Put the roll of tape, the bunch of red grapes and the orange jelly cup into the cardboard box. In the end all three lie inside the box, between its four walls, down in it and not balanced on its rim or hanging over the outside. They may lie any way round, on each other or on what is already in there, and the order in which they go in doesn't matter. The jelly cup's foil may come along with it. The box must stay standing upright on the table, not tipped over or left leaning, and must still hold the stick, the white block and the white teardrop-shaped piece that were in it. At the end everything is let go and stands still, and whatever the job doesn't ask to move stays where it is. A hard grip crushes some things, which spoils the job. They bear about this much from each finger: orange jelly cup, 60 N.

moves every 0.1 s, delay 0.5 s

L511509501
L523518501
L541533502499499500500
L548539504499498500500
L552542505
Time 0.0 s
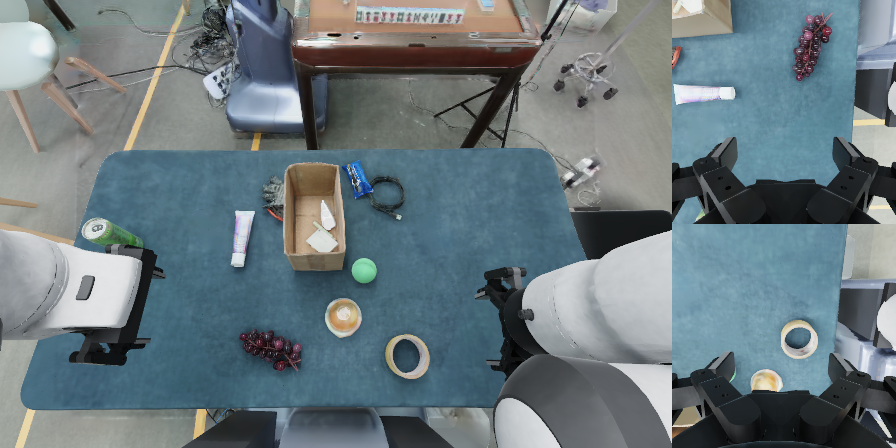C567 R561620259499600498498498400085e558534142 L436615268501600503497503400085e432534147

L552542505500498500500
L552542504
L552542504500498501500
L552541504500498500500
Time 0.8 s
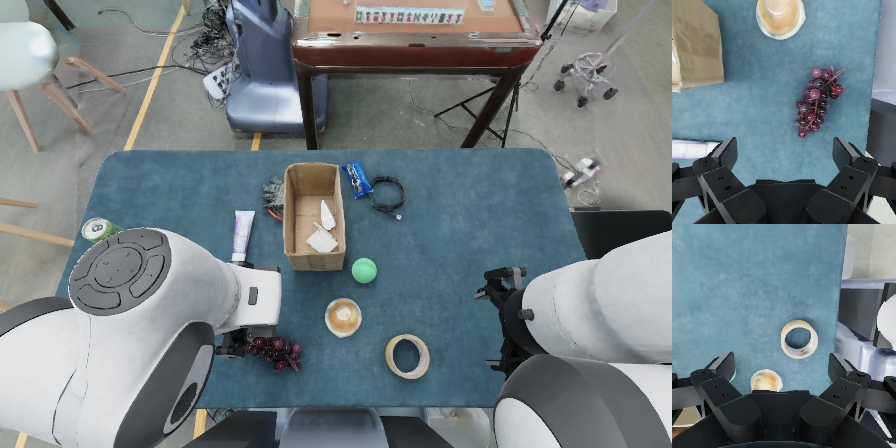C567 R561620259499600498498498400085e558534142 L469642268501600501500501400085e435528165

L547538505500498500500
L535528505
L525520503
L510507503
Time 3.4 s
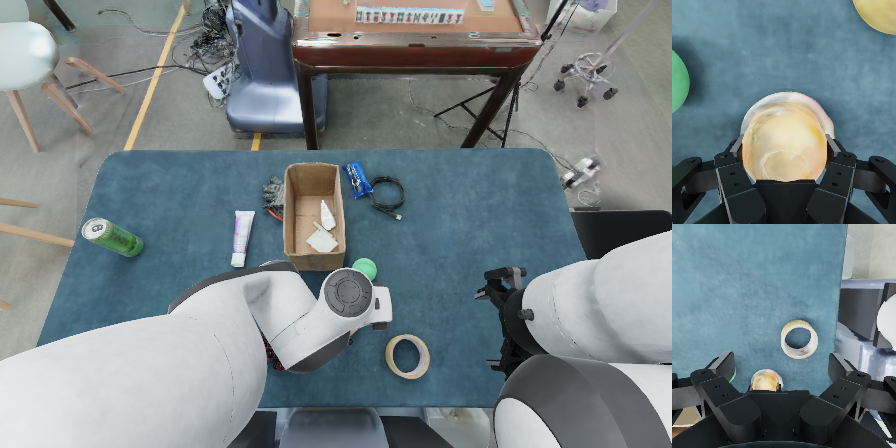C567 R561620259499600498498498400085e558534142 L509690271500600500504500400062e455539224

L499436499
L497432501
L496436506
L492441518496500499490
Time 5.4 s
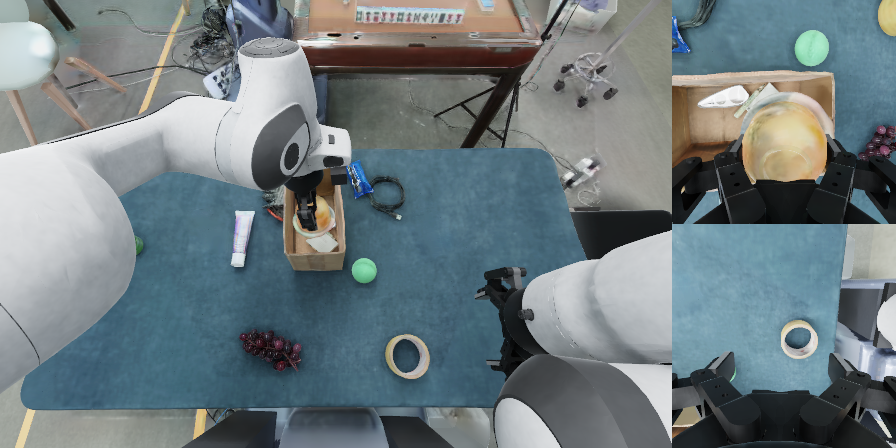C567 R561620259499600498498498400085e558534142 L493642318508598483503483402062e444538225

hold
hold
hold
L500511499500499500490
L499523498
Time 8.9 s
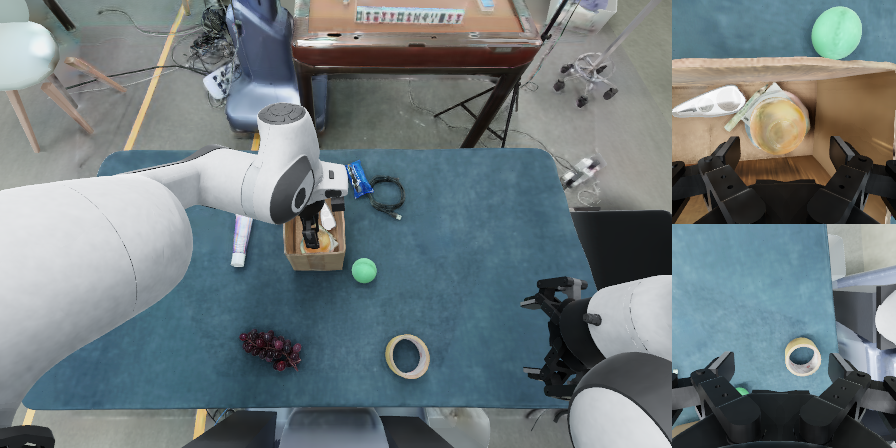C567 R579620255498600499475498403085e555535140 L493663318508598484504483402080e445543232

L533515448503500502485
L534514449503499502500
L533510451503499501500
L532513451504500501500
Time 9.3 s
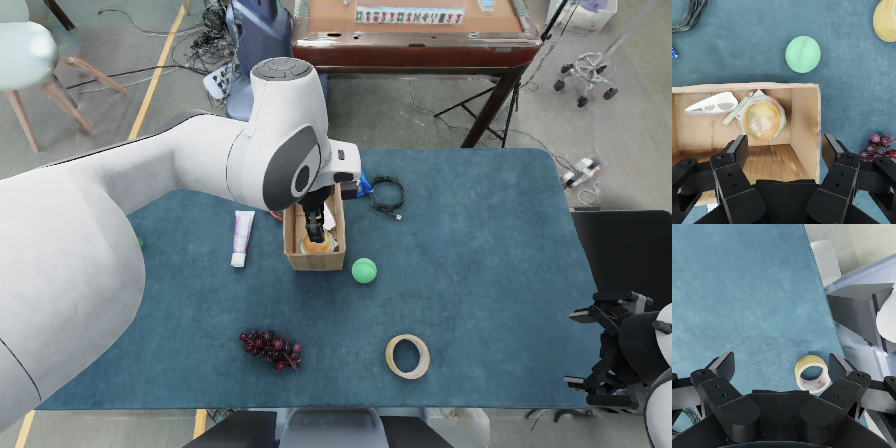C567 R592620251498600499459498409085e552534141 L498643310507599484504484401061e445535220

L531519451504500501500
L532522452504500502500
L530523454503500502500
L530525455503499502500
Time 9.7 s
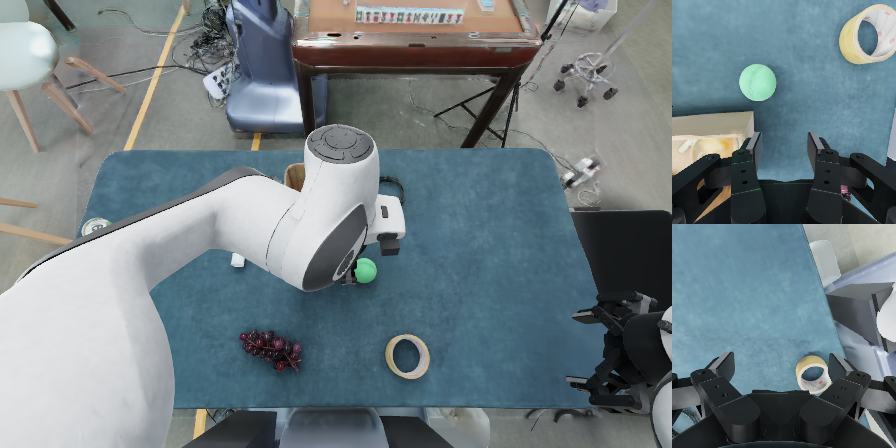C567 R593620251498600499458498409085e552534142 L514647286505599489505488401041e448531208

L531528456503499501500
L531530457504500501500
L529528460504500502500
L528526462503500502500
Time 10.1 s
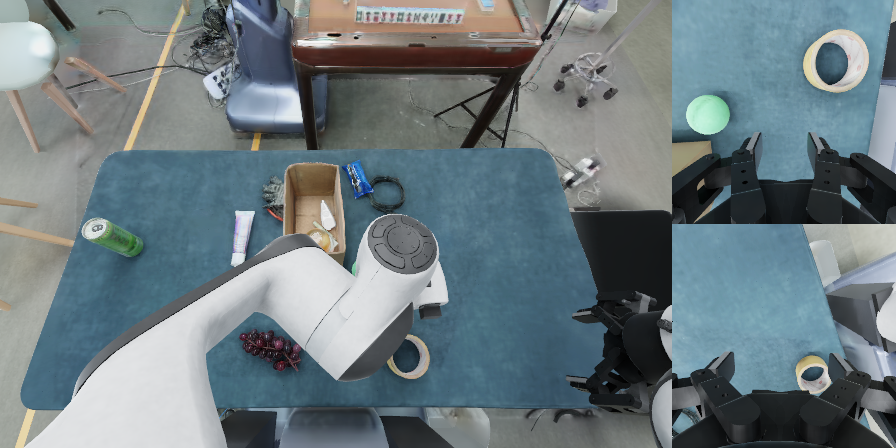C567 R593620251498600499459498409085e552534142 L526655267503600493505492400041e451530203

L521519473
L515513482502500500500
L505505496
L502501499
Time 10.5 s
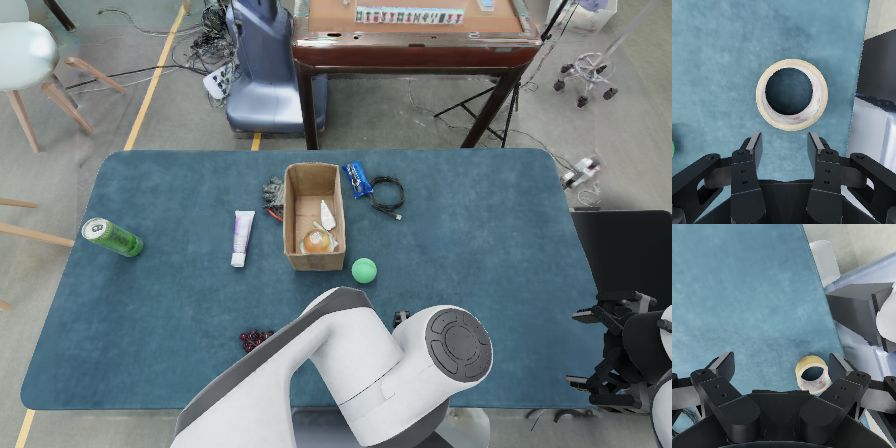C567 R593620251498600498459498409085e552534142 L538666248502600497505497400041e456531205

hold
L499500502
hold
hold
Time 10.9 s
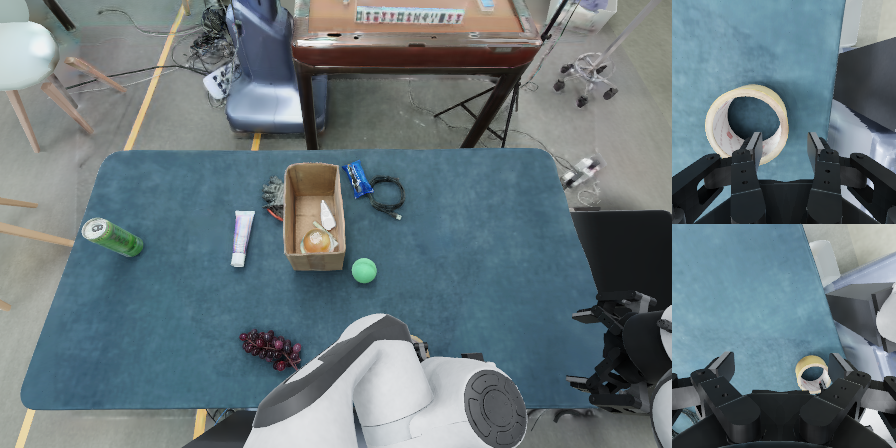C567 R593620251498600498459498409085e552534142 L546673237500600499505499400041e462534208

L500509501
L501519501
L502527500
L502526500
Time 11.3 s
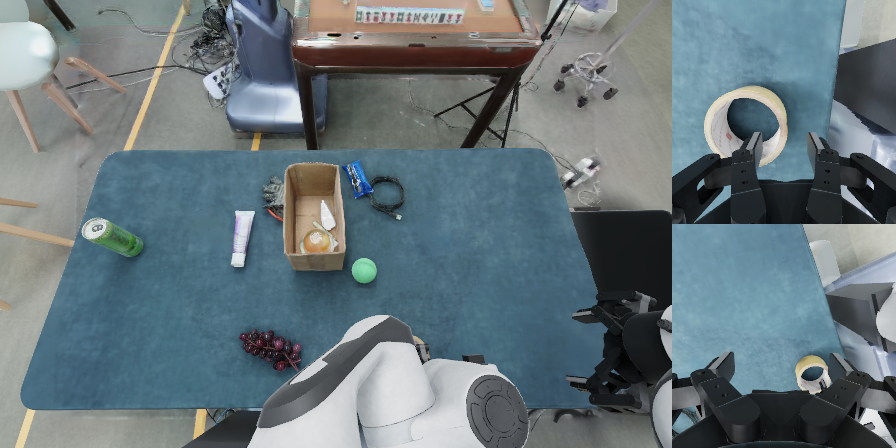C567 R593620251498600498459498409085e552534142 L546673237500600500505500400041e463535209

L501518501
L501514501
L501509501500500500460
L501504501500500500460
L501500501500499500462
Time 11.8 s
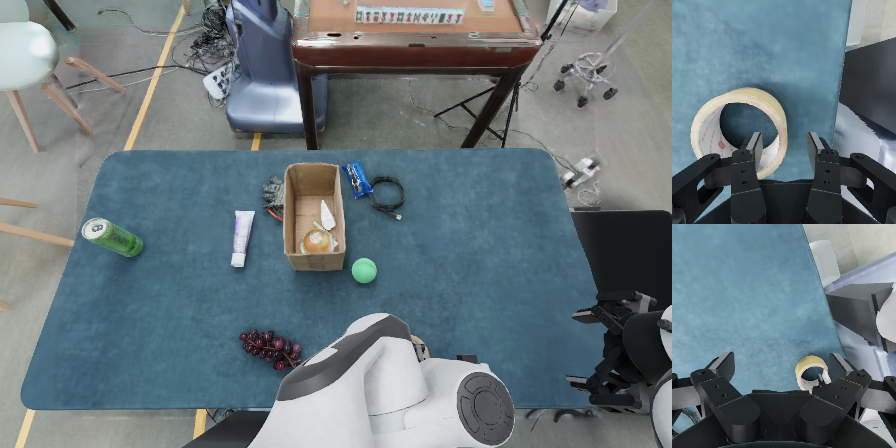C567 R593620251498600498459498409085e552534142 L546681237500600499505499400041e466538212

L500500501500500500472
L499501500500500501482
L499501500500500501490
L500501500500500500490
